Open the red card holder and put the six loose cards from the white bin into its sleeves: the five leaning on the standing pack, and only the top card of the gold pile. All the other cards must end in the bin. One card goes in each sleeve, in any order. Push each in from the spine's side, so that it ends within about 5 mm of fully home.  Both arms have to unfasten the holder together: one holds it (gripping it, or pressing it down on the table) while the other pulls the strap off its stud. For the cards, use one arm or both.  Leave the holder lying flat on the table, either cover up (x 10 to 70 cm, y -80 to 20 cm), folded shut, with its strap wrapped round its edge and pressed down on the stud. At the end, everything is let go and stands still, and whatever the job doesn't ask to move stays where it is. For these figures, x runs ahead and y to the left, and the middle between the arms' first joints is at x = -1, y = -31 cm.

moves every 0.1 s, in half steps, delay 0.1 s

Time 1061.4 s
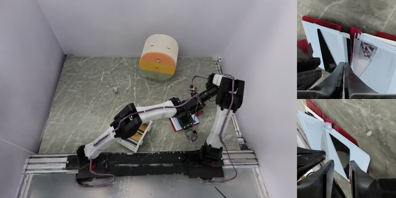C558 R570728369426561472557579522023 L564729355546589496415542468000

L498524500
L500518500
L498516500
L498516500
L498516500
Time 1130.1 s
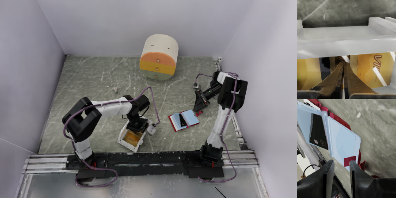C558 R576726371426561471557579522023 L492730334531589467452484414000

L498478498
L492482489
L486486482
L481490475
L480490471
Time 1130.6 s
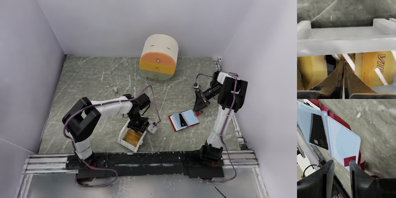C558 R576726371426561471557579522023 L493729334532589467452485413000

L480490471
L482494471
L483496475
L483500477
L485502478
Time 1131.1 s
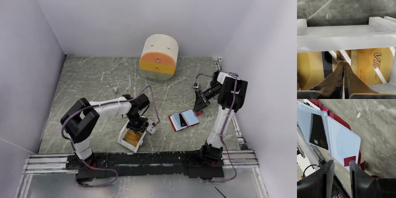C558 R576726371426561471557579522023 L493728334532589467452485413000

L487500478
L487500478
L489498480
L488498482
L488498482
L488498482
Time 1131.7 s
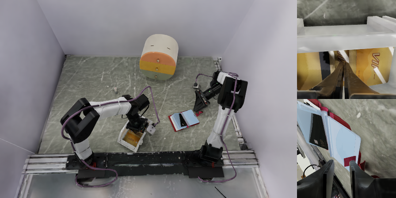C558 R576726371426561471557579522023 L492729333531589467452485413000

L490496484
L495494491
L499496494
L499500496
L499502496
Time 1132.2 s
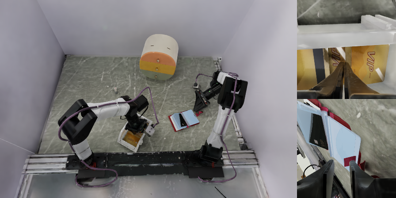C558 R576726371426561471557579522023 L491728331531589467453485413000

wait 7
L498500498
L496498497
L498500498
L498502500
hold
hold
hold
hold
L498504498
L500504500
L500506500
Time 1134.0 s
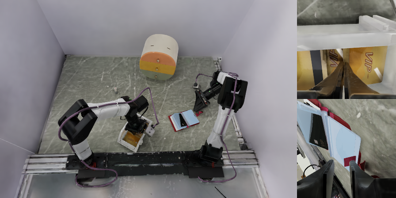C558 R576726371426561471557579522023 L490729331531589466453484413000

L500506500
L502506500
L504506503
L505506505
L505506505
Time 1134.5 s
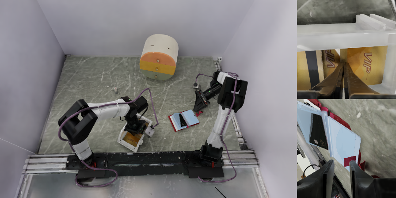C558 R576726371426561471557579522023 L490729330530589466453483413000

L507508505
L507508507
L507508507
L507508507
L507508507
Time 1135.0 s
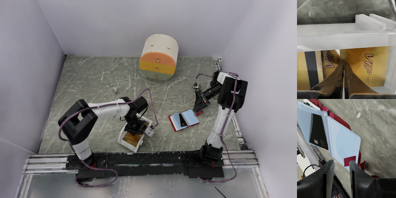C558 R576726371426561471557579522023 L490729330530589466453483413000

L507506507
L507506507
L507506505
L505506505
L502506502
L500504500
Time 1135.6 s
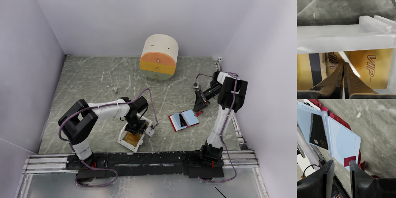C558 R576726371426561471557579522023 L490730331531589467453484413000

L500504500
L500504500
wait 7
L502504502
L502504502
L503504505
L503504507
L505506509
L507506509
L506506511
L506506511
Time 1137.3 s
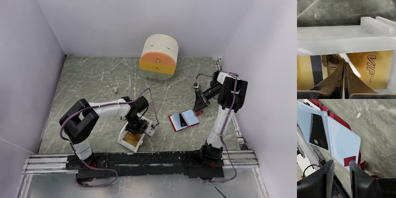C558 R576726371426561471557579522023 L491730331531589466453483413000

L506506513
L506506513
L506506513
L505506511
L503506510
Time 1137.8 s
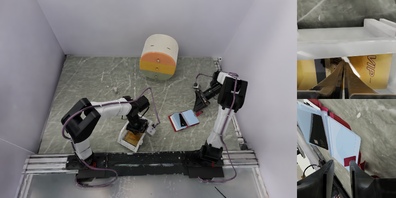C558 R576726371426561471557579522023 L492730332531589466453483413000

L503506510
L501506510
L501506510
L501506510
L501504510
L501504510
L501506510
L501504510
L503506510
L501504510
L502506512
L504506515
L504506517
L505506519
L503506521
L503506521
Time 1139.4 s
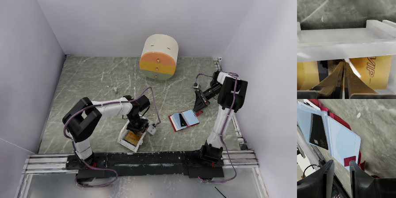C558 R576726371426561471557579522023 L493730332531588465453482413000

L503506523
L503506523
L501506520
L501506518504504499500
L499506518506504499500
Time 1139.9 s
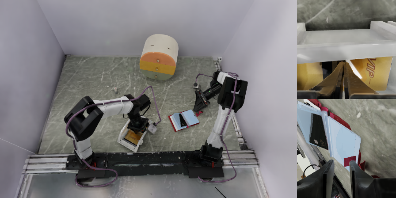C558 R576726371426561471557579522023 L493730333531588465454481413000

L499506518506504499500
L500506516506504499500
L500506516506504499500
L500506516506504499500
L498506516506502499500
L500506516506502499500
L498506516506504499500
L498506516506504499500
L500506516506504499500
L500506516506502499500
L498504516506502499500
L498502514506502499500
L496500514506504499500
L496498512506502499500
L496494512508502499500
L497490510508502497500
L495488505513502496500
L492488501517502494500
L490488497519502493500
L487488494521502493500
L486490496515500496500
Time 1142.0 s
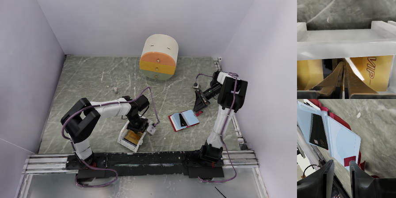C558 R576726371426561471557579522023 L493730333535589470452489413000

L486490496510500499500
L488490498
L488490496
L488490496
L488490498
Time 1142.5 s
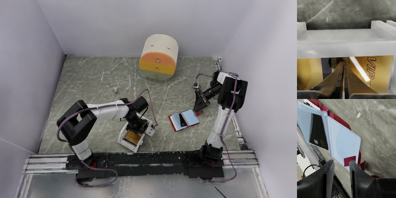C558 R576726371426561471557579522023 L493730333536589472452492413000

L488490498
L490490497
L495492495
L499492496
L504492499
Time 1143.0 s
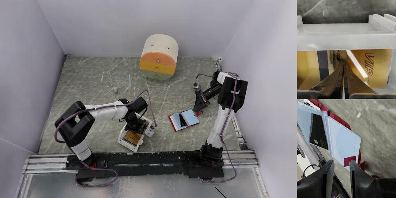C558 R576726371426561471557579522023 L491730333534590474452493412000

L506494499
L508494501
L508494501
L508494501
L508496501
L508496501
L508496501
L508496501
L508498503494500499500
L508500503490500503500
L507502505487500506500
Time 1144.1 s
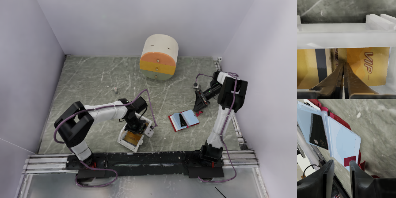C558 R576726371426561471557579522023 L491729333535590473452493412000

L504510501482502510500
L495518495484502512500
L491520493487500508500
L489518494491500507500
L492518497493500505500
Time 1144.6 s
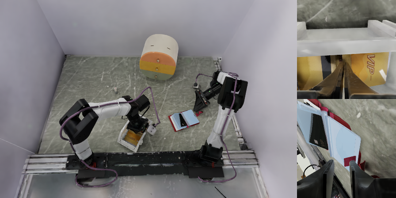C558 R576726371426561471557579522023 L493728333533589468452487413000

L490520499495500505500
L490522499495500505500
L490520499495500505500
L490520499495500505500
L490520499495500505500
L490520499495500505500
L492520499495500505500
L494514499
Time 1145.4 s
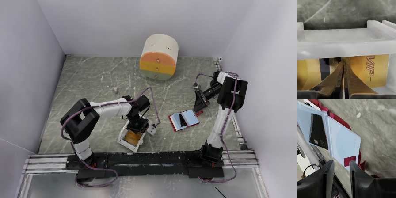C558 R576726371426561471557579522023 L493730332531589467453484413000

L496506501
L496504499
L496504499
L496504499
L496504499
L496504499
L496504499
L496504499
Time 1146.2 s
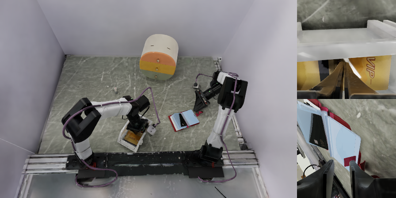C558 R576726371426561471557579522023 L493730332532589466453484413000

L496504499
L496504499
L496504499
L496504499500500500514
L496504499500500500507
L496504499500500502505
L495502495
L496502497
L496502499
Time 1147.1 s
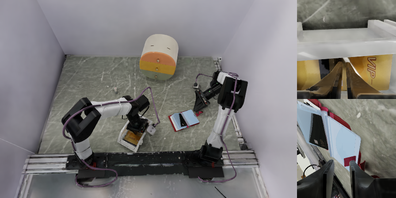C558 R576726371426561471557579522023 L493730333532588466453484413003

L496502499
L496502499
L496502499500500502505
L498502500502500502505
hold
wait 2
